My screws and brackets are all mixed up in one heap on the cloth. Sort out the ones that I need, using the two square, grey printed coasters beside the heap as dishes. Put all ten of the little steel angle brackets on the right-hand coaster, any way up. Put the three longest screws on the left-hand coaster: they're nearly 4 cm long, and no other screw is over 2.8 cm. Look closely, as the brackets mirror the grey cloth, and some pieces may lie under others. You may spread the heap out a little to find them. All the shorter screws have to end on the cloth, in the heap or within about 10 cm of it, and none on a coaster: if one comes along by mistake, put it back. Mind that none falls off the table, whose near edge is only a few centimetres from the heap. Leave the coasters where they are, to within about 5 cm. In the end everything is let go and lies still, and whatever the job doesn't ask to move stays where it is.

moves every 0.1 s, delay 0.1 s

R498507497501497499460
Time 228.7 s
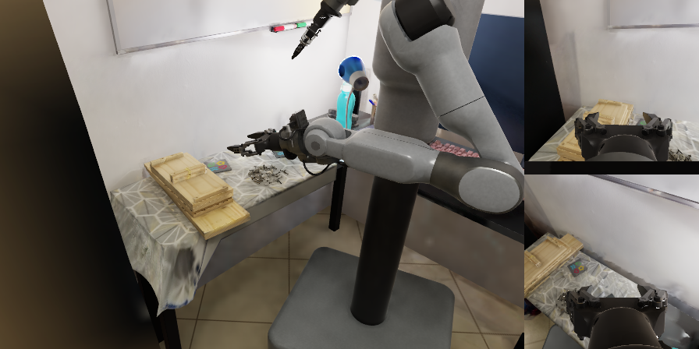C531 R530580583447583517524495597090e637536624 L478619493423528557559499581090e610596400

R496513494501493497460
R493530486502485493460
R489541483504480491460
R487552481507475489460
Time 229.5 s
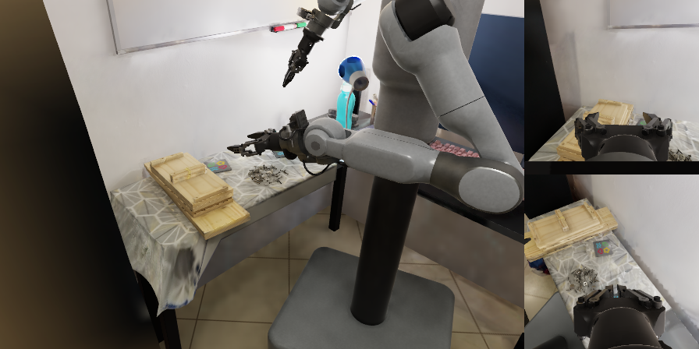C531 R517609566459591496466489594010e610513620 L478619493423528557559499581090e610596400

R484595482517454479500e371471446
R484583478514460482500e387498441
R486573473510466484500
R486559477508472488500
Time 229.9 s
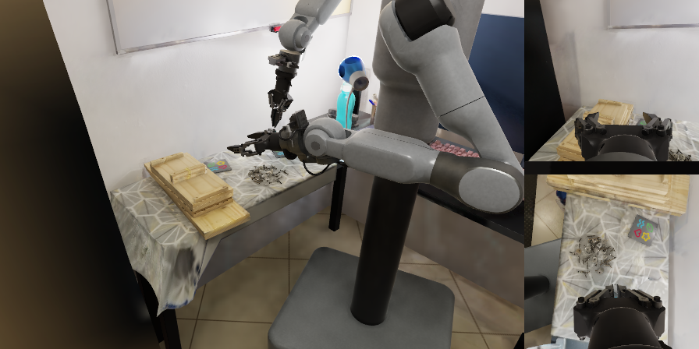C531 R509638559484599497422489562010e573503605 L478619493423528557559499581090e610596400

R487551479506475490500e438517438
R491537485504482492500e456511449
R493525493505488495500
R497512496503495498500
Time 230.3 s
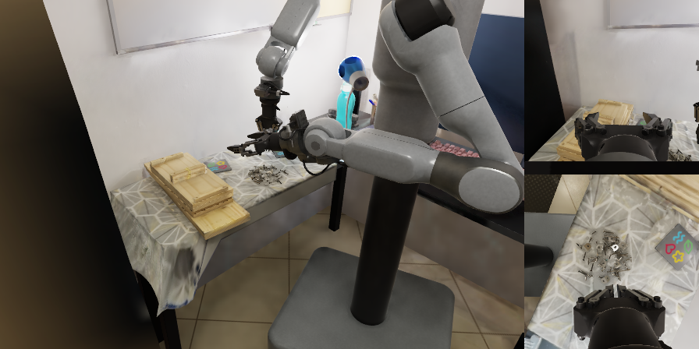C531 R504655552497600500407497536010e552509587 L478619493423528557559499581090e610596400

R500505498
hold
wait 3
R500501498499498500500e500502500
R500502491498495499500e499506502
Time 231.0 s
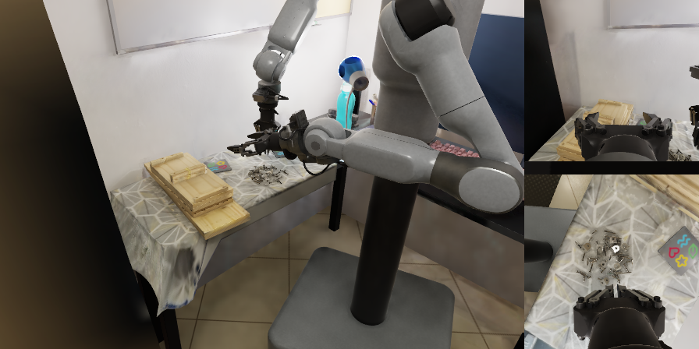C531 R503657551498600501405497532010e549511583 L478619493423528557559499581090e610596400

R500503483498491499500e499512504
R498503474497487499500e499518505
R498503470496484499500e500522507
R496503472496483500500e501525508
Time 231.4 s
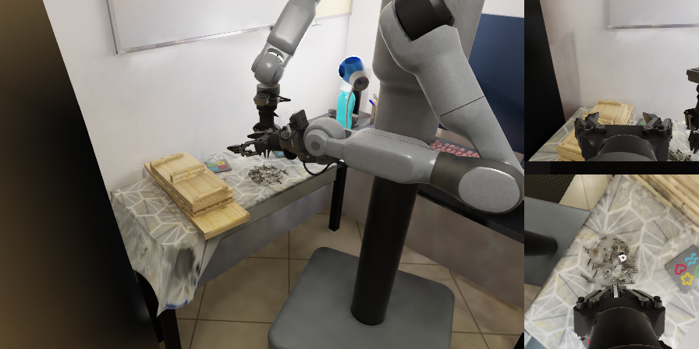C531 R502658543500600499401500514010e549517585 L478619493423528557559499581090e610596400

R495502475497483500500e502526508
R494502480499484500500e502527508
R491501485500486501500e503527507
R491500491500489501500e504524507
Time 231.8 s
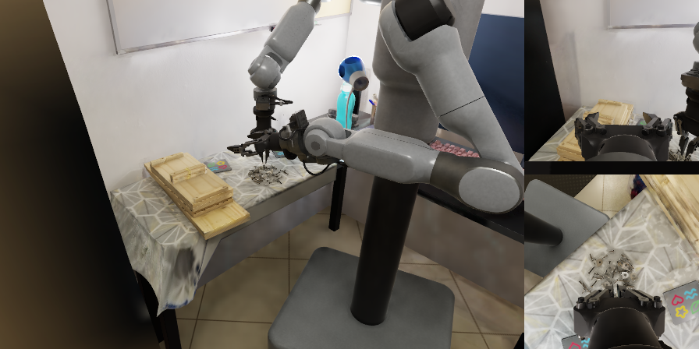C531 R500659536500600499400499492010e549525587 L478619493423528557559499581090e610596400

R491500496501492502500e504520506
R491500498501494502500e503516504
R495499498500496500500e502510503
R498499499e501505502
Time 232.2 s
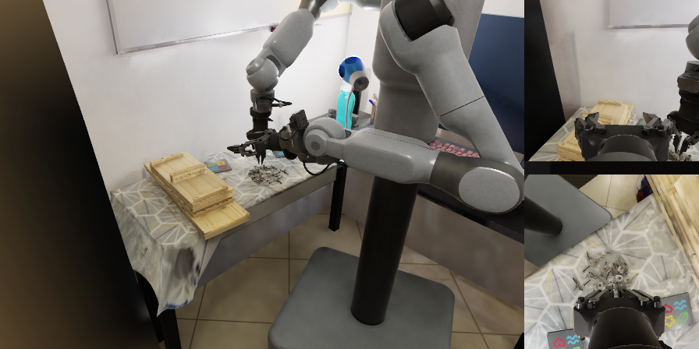C531 R497659535498600501402498480010e550532589 L478619493423528557559499581090e610596400

hold
hold
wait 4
R500506496500501500500
R501512492
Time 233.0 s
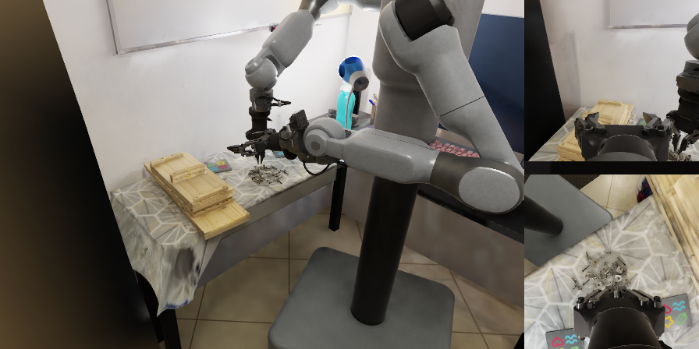C531 R496659535498600500402498480010e550534589 L478619493423528557559499581090e610596400

R501517491500501500500
R501519492
R501516496
R501512499
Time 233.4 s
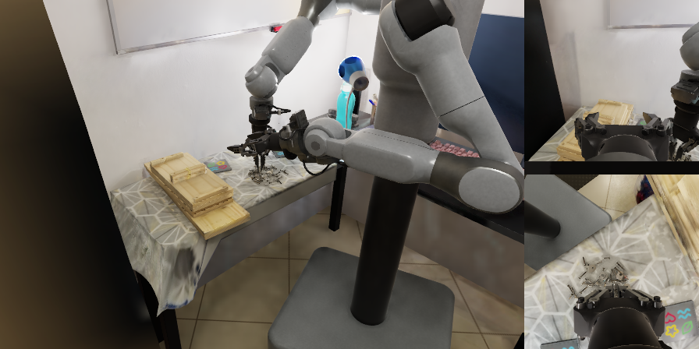C531 R496665532498600500402498481010e549538587 L478619493423528557559499581090e610596400

R500507500
R500504501
R500502500501500501491
R500501501501500501491
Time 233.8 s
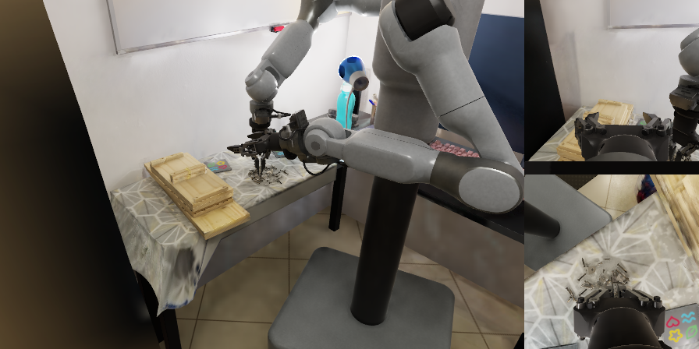C531 R496667532497600500402498481005e549540586 L478619493423528557559499581090e610596400

R501501500500500500495
hold
hold
hold
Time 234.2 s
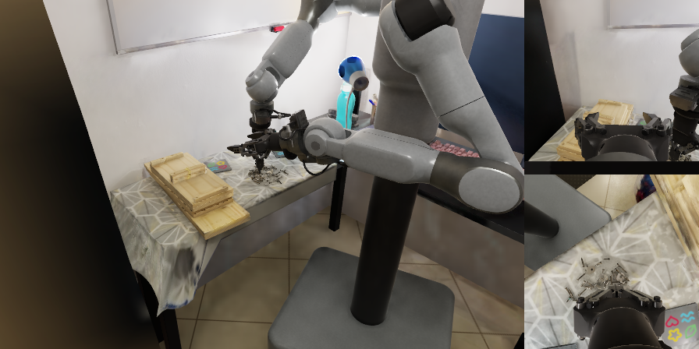C531 R496667532497600500402497481001e549540586 L478619493423528557559499581090e610596400

R501497500
R501494500
R500486502
R498478505
R496478507500499501500
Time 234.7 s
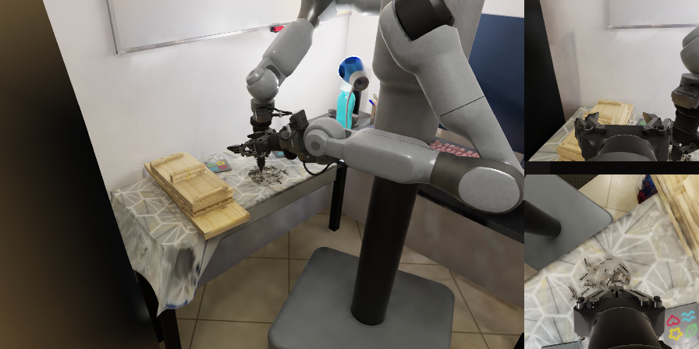C531 R497664533498600500402498481001e549538587 L478619493423528557559499581090e610596400

R495481508
R496489506
R497494503
R499497500
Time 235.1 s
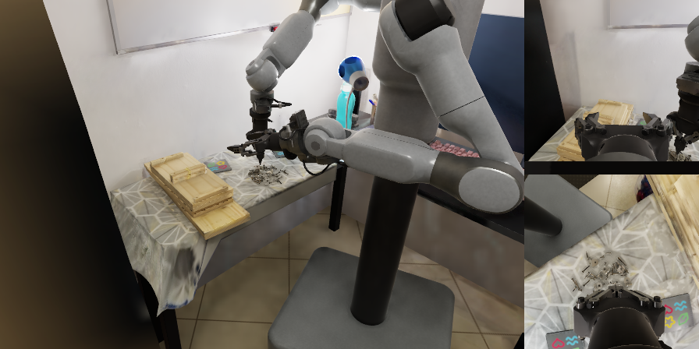C531 R496660535498600500402498480001e550534589 L478619493423528557559499581090e610596400

R498497500
R498497500
R498497500
R498498499
hold
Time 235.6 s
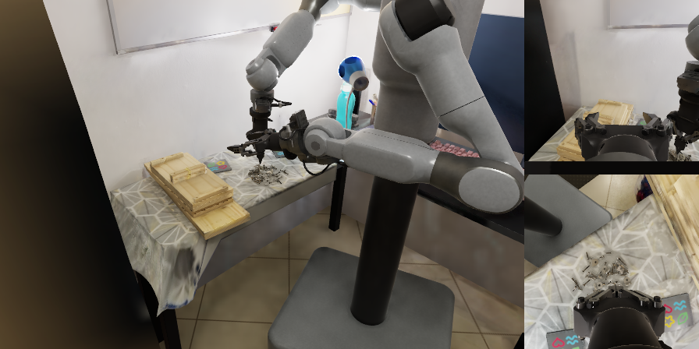C531 R496659535498600500402498480001e551534590 L478619493423528557559499581090e610596400

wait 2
R505499510
R511499520499500499500
R522498542498500499500
R530498559497501499500
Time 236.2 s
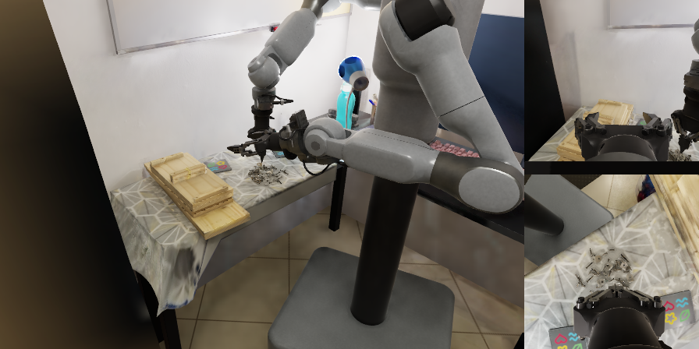C531 R499658539498600499402498479001e555532594 L478619493423528557559499581090e610596400

R538499574497502499500
R541500580497503499500
R543501578497503499500
R541501575497503499500
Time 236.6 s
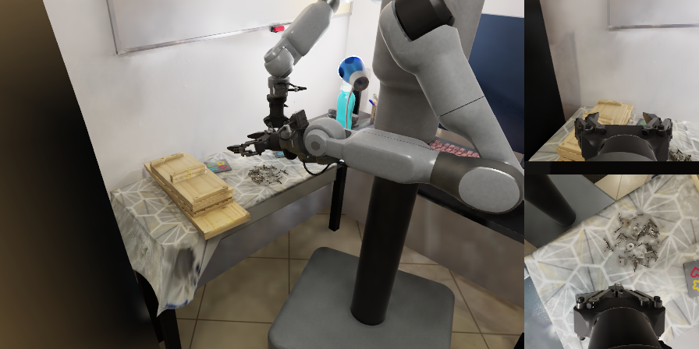C531 R513658565499600494402497478001e572527610 L478619493423528557559499581090e610596400

R533504561497503499500
R526508549498503499500
R515515528
R507520514
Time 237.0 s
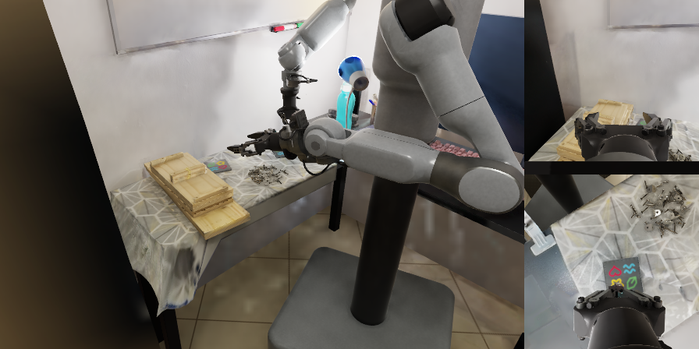C531 R524660586499599490402497480001e588525619 L478619493423528557559499581090e610596400

R504519502
R504516500
R503510499500500500514
R503506500500500500512
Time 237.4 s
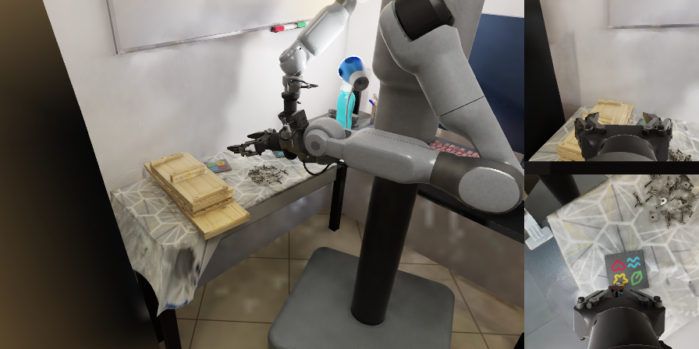C531 R525665588499599490402497481002e589528619 L478619493423528557559499581090e610596400

R503503500500500499509
R503502500
R503502500
R502502500
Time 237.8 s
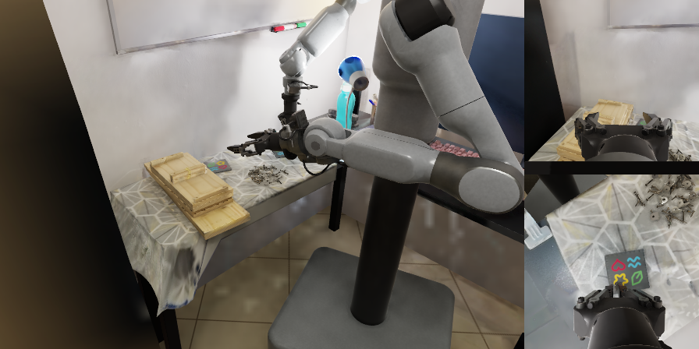C531 R525666588499599490402497481012e588528619 L478619493423528557559499581090e610596400

R502502500
hold
hold
hold
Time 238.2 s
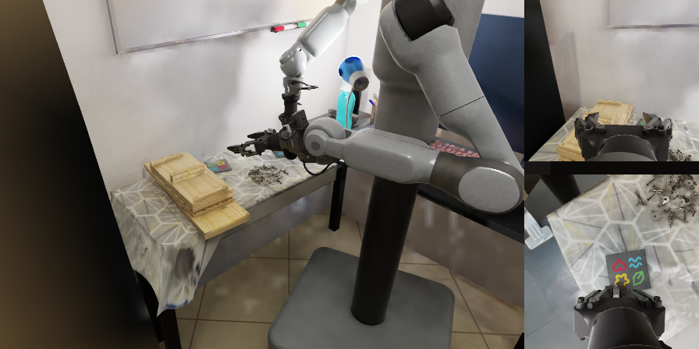C531 R526666588499599490402498481012e588528619 L478619493423528557559499581090e610596400

hold
R500495500
R500491500
R497484494500499501500
R494480490501498501500
R486483470502494501500
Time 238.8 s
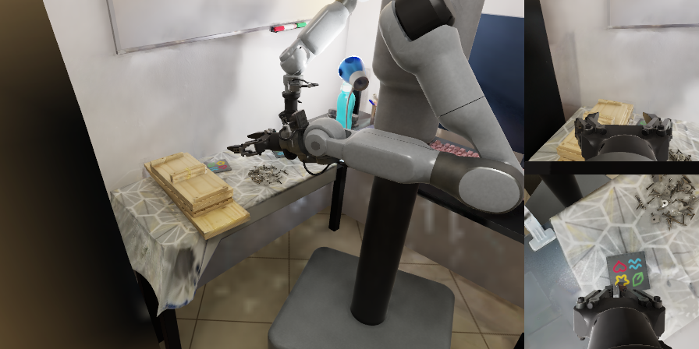C531 R526663587500600490402498480012e587527619 L478619493423528557559499581090e610596400

R477488452503490502500
R471493432503485502500
R469496425503483502500
R471499424503483502500
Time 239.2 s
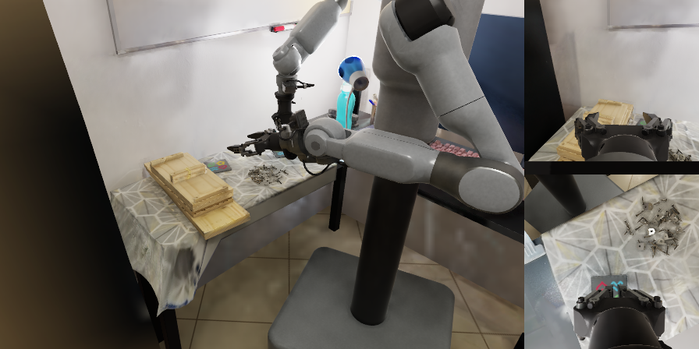C531 R517659569499600495405497468012e576525612 L478619493423528557559499581090e610596400

R472500427503484502500
R478500445503487501500
R483499460502491501500
R491499481501496501500
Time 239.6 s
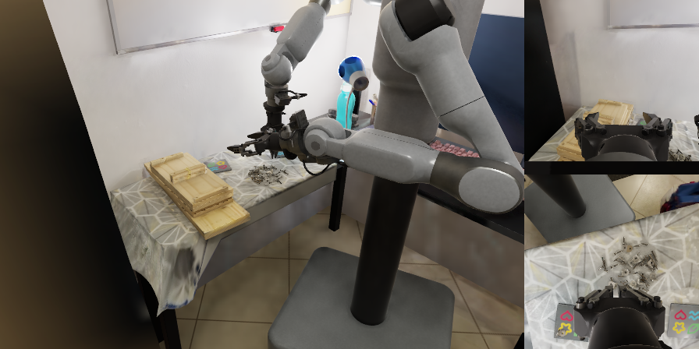C531 R508659544498600499413498450012e558527599 L478619493423528557559499581090e610596400

R496499492
hold
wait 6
R501506497
R503512493500502500500
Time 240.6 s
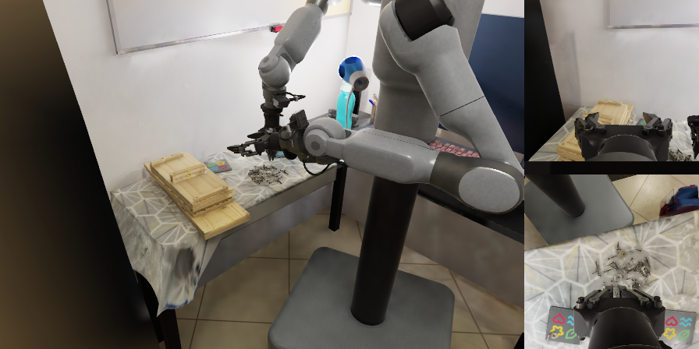C531 R506659541497600499414497449012e555529595 L478619493423528557559499581090e610596400

R504518492
R504520494
R502516498
R502512500e502516501
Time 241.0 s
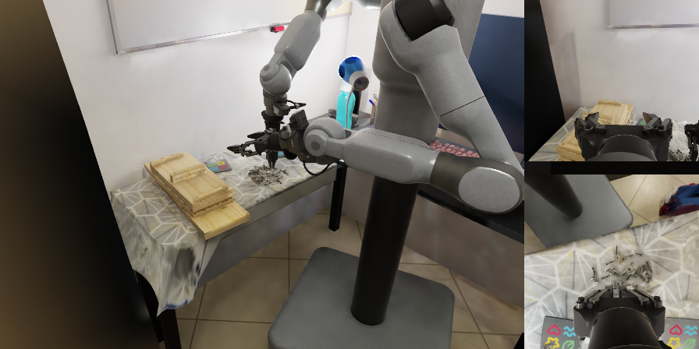C531 R507666538497600499413497450012e554533594 L478619493423528557559499581090e610596400

R501507500e503514503
R501504499
R500502501500501500489
R500500501500501500489
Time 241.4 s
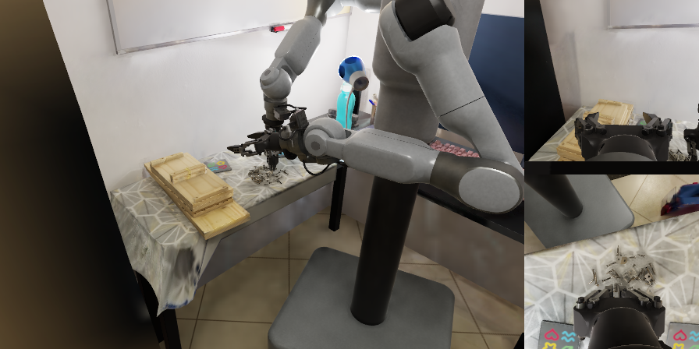C531 R507668538497600499414497450009e555536594 L478619493423528557559499581090e610596400

R500500501500500500494
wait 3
R500497501
R500493500
R499485501
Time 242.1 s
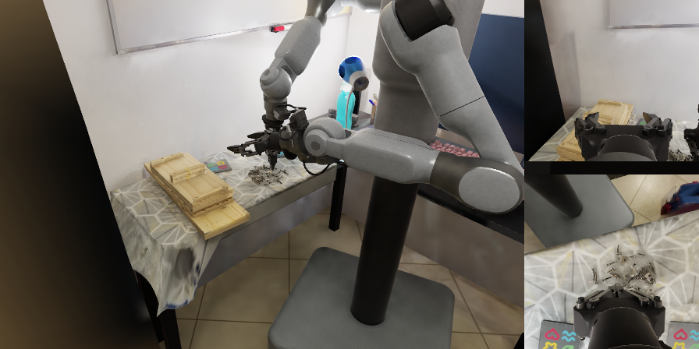C531 R507667539498600499413498450001e555535595 L478619493423528557559499581090e610596400

R498478502
R496478506500499500500
R495482508500498500500
R496490505e505498506
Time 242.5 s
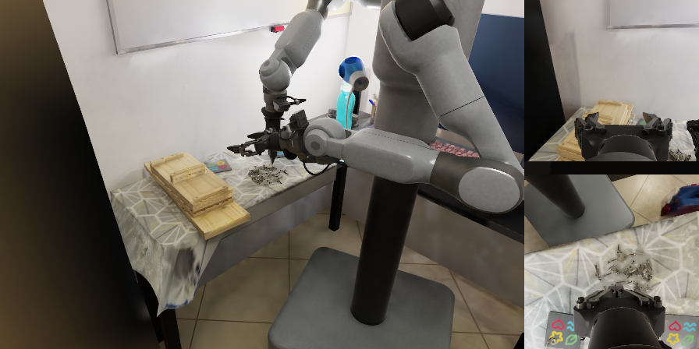C531 R507660541498600499414498449001e556532597 L478619493423528557559499581090e610596400

R498496502e504503504
hold
R502501499
hold
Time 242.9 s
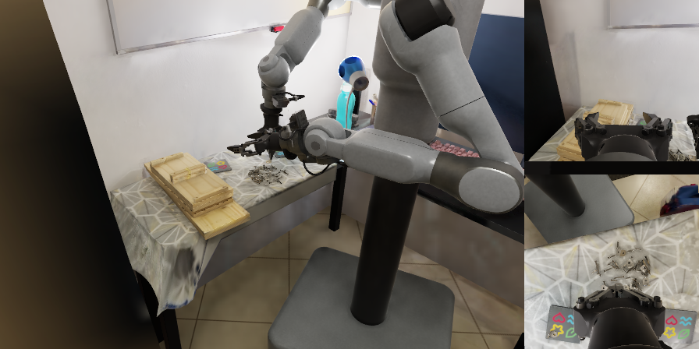C531 R506659541498600500414498448001e557531598 L478619493423528557559499581090e610596400

hold
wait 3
R506499511499496500500
R512499523499491499500
R523498547499485498500
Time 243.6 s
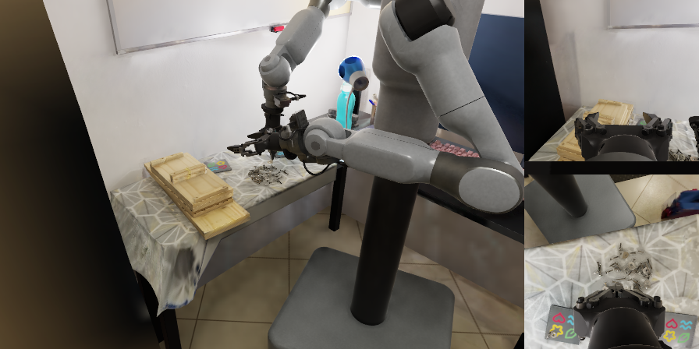C531 R508659542498600498417498444001e560531600 L478619493423528557559499581090e610596400

R530497562498481498500
R534497573498480498500
R535498575498480497500
R529503562499484498500
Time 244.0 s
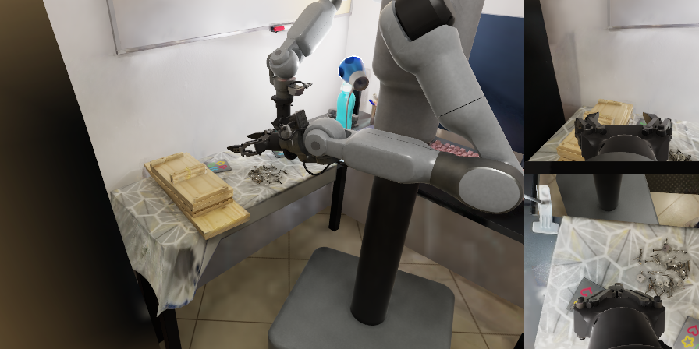C531 R522658567504600494441497419001e574524611 L478619493423528557559499581090e610596400

R522509549499489499500
R512514526499494499500
R505518513
R502516502
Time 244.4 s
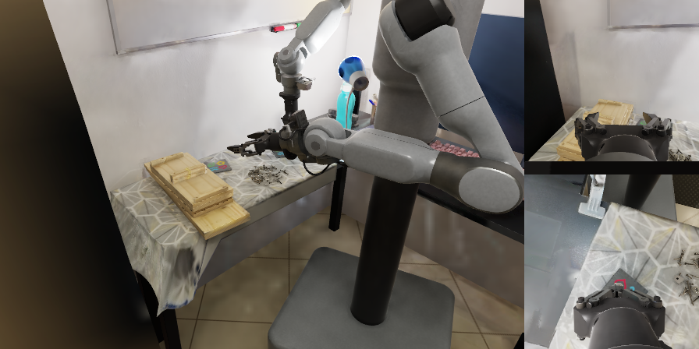C531 R527662579505600493450497414001e581523616 L478619493423528557559499581090e610596400

R502514500
R500508501501500500514
R500504501501500500510
R500501500500500499507
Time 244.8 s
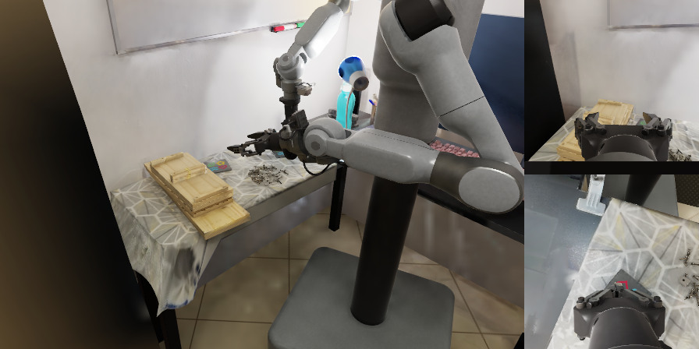C531 R527666579505600494450497414006e580526615 L478619493423528557559499581090e610596400

R501501500
hold
hold
hold
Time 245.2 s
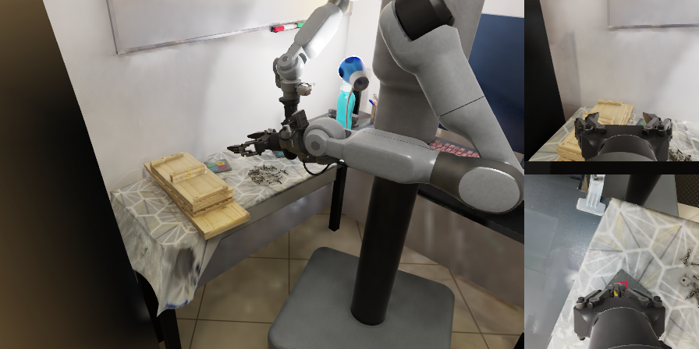C531 R527666579506600494450497414010e580526615 L478619493423528557559499581090e610596400

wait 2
R500495500
R500490500
R495484495500496501500
R491480490500493502500
R477483469501480503514
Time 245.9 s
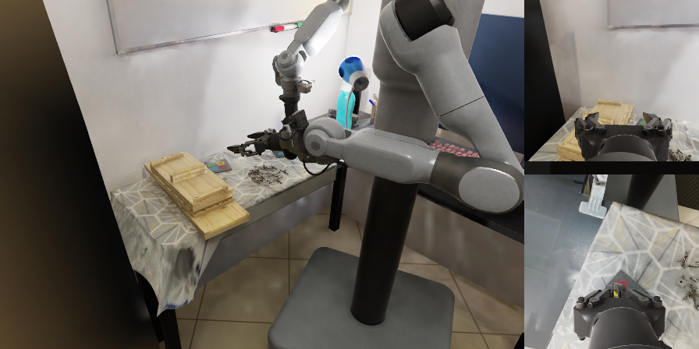C531 R528663578506600494452498412010e578524614 L478619493423528557559499581090e610596400

R465487450501468505514
R457493435500461505511
R457497433500460505500
R464499445500468504500
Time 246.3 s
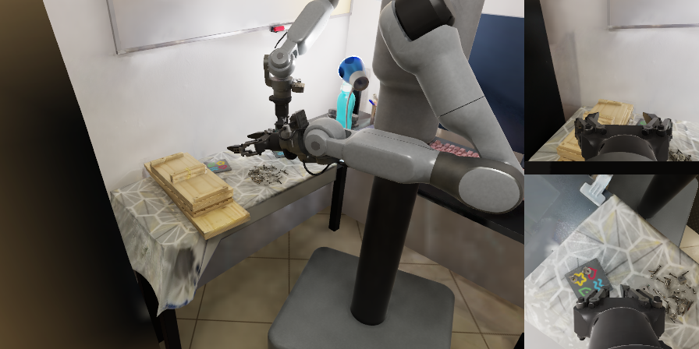C531 R515659560503600497494497400023e567522606 L478619493423528557559499581090e610596400

R474499457500477503500e467495465
R486500479500488502500e481493478
R494499494501496501500
R498499502
